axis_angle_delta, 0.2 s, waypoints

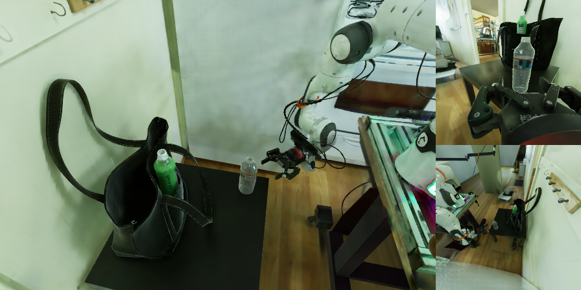R 387 -136 95, 74 67 -7, 67 -74 1, 89. Camera 450 540 869, 15 -70 -70, -98 -21 0

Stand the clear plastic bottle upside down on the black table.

position: 1.0 -0.7 -0.8; rotation: 0.51 -0.44 -0.74 4.7
